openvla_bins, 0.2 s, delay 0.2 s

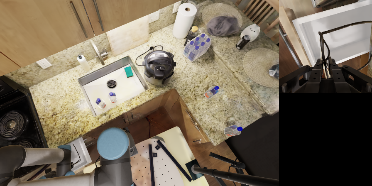R -490 519 1160, 14 7 99, -25 -96 11, 10. Camera 1458, 0 -36 -93

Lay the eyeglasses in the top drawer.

128 131 136 128 128 128 0
